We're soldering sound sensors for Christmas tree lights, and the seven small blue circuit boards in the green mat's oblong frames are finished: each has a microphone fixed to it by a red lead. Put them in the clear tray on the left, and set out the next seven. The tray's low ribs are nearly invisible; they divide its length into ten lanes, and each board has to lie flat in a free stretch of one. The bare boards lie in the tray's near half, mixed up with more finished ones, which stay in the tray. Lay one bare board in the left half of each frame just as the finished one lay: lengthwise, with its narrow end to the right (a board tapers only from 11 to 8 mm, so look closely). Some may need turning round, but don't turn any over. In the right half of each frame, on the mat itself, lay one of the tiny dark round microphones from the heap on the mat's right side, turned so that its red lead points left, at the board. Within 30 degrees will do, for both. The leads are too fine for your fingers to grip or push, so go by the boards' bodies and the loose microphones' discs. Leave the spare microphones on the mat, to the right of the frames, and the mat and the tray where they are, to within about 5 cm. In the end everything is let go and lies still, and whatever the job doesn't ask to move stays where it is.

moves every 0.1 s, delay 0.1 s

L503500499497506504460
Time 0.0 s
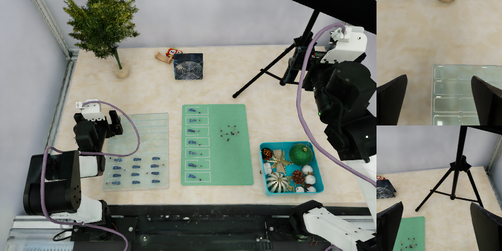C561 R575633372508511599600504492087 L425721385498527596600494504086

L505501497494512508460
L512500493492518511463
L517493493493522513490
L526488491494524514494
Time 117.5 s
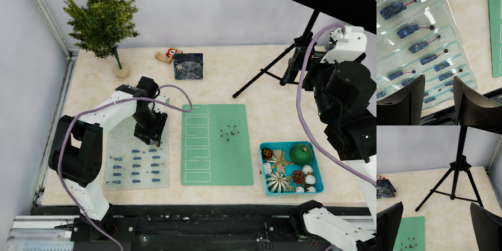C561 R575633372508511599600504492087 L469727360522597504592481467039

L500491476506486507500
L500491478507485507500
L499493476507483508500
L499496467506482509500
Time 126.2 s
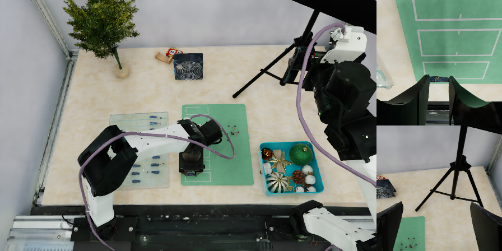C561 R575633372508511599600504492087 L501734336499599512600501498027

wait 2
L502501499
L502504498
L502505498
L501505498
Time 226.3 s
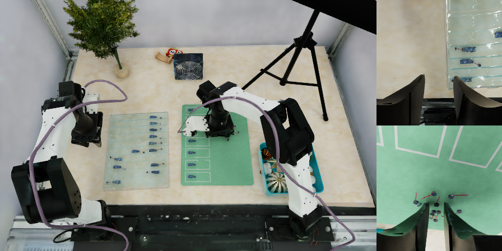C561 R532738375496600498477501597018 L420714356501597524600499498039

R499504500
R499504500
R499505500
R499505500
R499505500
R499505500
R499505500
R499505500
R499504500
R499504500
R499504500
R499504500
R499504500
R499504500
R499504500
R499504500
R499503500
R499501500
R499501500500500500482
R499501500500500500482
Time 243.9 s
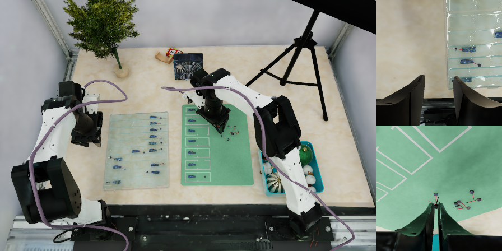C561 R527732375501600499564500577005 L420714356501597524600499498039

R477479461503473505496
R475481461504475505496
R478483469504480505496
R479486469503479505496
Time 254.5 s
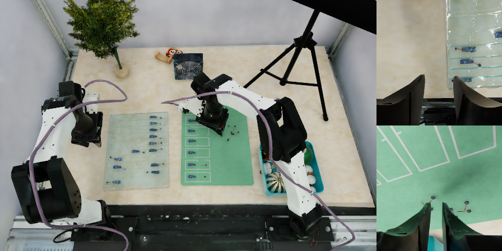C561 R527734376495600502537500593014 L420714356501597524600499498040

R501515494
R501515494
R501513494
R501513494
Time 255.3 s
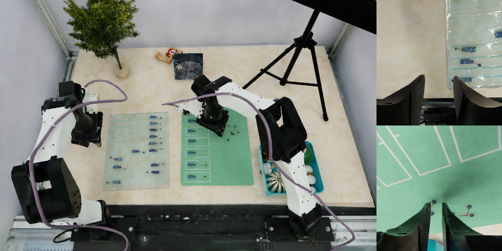C561 R527737375495600502538500592014 L420714356501597524600499498040

R499504498
hold
hold
hold
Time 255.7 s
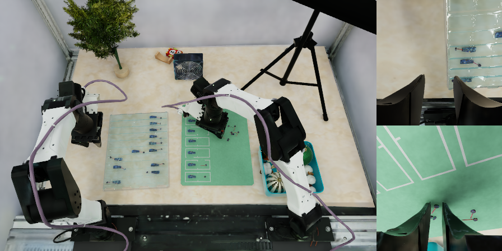C561 R527738375496600501538501592014 L420714356501597524600499498040

hold
hold
R500499500500500500486
R500499500500500500486
R500499500500500500493
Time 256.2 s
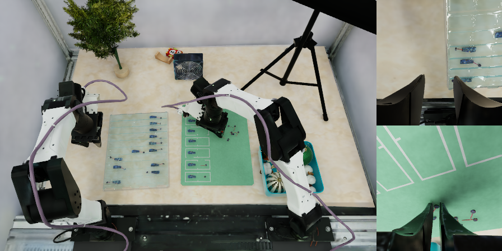C561 R527738375496600501538501592006 L420714356501597524600499498040

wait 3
R500494501
R499487502
R499478502
R498468503
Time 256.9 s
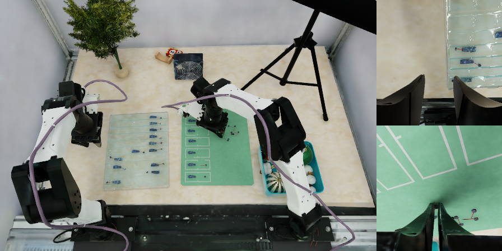C561 R527738374496600500538501592005 L420714356501597524600499498040

R498472504501523502496
R499479502499547502496
R500485500498567502496
R500488502497578503496
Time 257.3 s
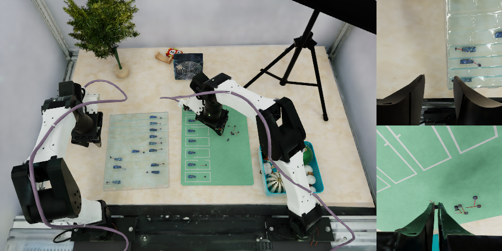C561 R526733374496600500556502583005 L420714356501597524600499498040

R501491504497584503496
R500492504497587503496
R498493503497588503496
R498493502497588503496
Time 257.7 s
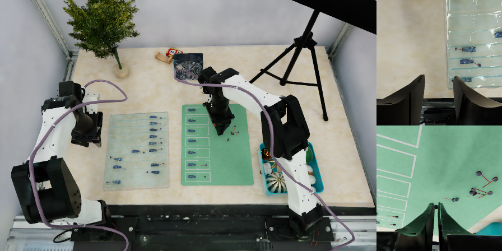C561 R527732374497600500598503521005 L420714356501597524600499498040

R498490503498588503496
R496483508501588503496
R490475503504570502496
R486471496505551500496
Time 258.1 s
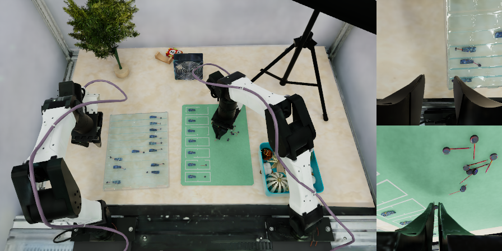C561 R527734371499600496583498445005 L420714356501597524600499498040

R481475485505533498496
R477480473504522497496
R477486465503517496496
R485488474503513497496
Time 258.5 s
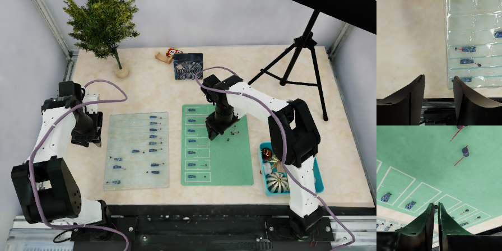C561 R520730366500600499561499421005 L420714356501597524600499498040

R490489481503514496496
R494490486503516495496
R498491490503513496496
R502497492503509496496
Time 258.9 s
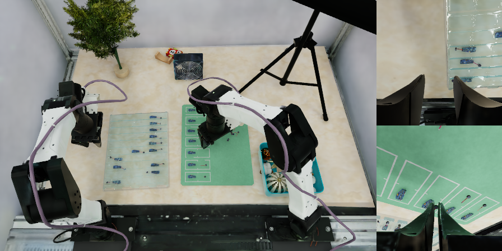C561 R514731359503600499552497415005 L420714356501597524600499498040

R506502497502505498496
R508504501503504498496
R505504504503502500496
R504503505504502500496
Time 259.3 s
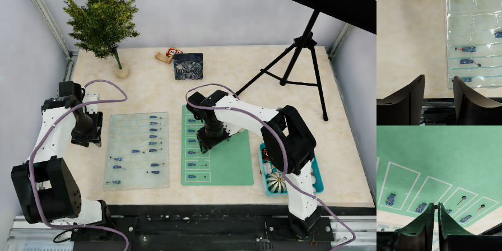C561 R514733356506600498548495412005 L420714356501597524600499498040

R503501505504501500496
R504502505503501500496
R504502505
R504502504
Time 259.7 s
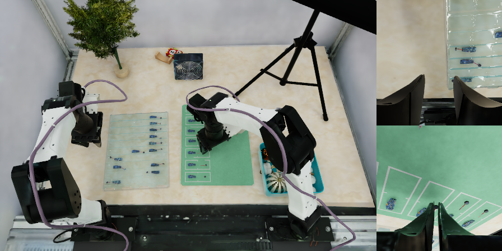C561 R514735357505600499547497412005 L420714356501597524600499498040

R505502503
R505502503
R505502503
R505501503
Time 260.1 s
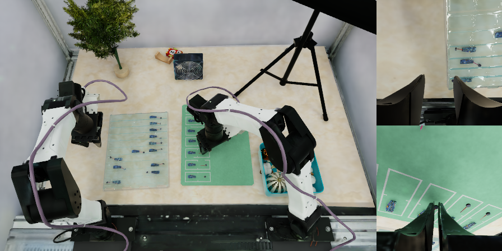C561 R514736357505600500547497412005 L420714356501597524600499498040

R505501503
R506500502
R506500502
R506500502
R506500502
R506500501
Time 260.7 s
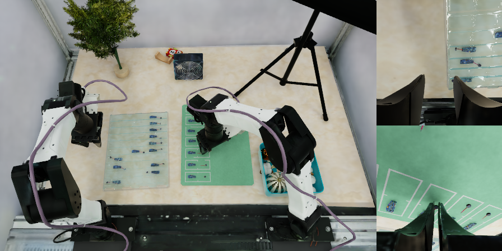C561 R514737357505600500547498412005 L420714356501597524600499498040

R504500501
R503499501
R501498502
R501498501
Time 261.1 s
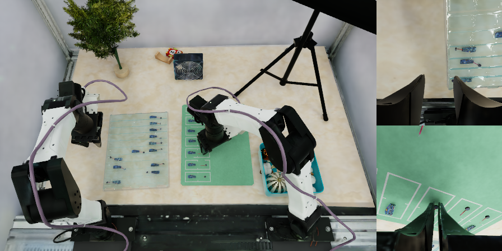C561 R514737357506600501547498412005 L420714356501597524600499498040

R500498501
R500498501
R500498501
R499498501
R499498500
R499498500
R499498500
R502499501
R505501503
R505502503
R504502502
hold
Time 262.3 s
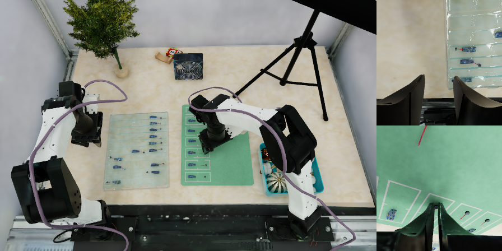C561 R516738358507600500546497411005 L420714356501597524600499498040

hold
R499498500501499501514
R499498500501499501510
R499498500500499500508
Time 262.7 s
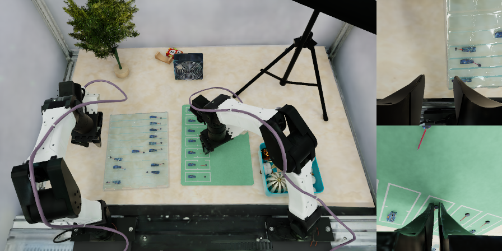C561 R516738358507600500545497411010 L420714356501597524600499498040

hold
hold
hold
R498492502501499501500
R498486503
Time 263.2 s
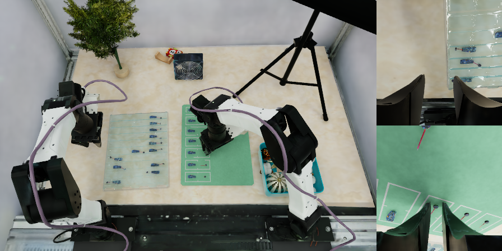C561 R516738358506600500546497411014 L420714356501597524600499498040

R498476503
R498467503
R498471502500477500500
R500481500498453499500
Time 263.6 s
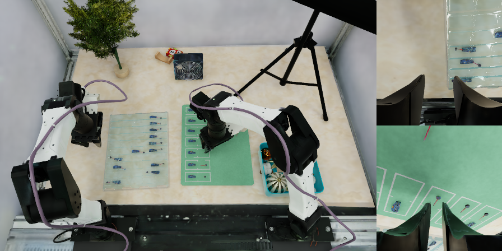C561 R516733359505600502548499412014 L420714356501597524600499498040

R502492498497433497500
R503501497495422495500
R505509495494417493500
R505512495494414492500
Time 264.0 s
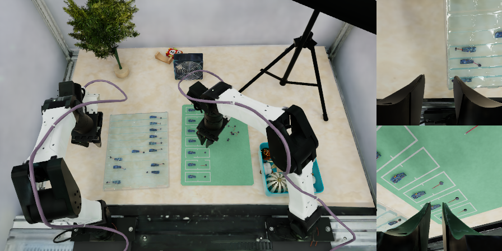C561 R515727360502600505587501450014 L420714356501597524600499498040

R505510493494412493500
R503507495495412494500
R502506497495412494500
R502507499495412495500
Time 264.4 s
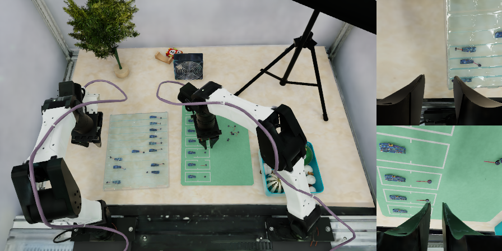C561 R516728359504600504596495528014 L420714356501597524600499498040

R504503505496428496500
R506499510496445498500
R513498522497460500500
R518498532497468502500
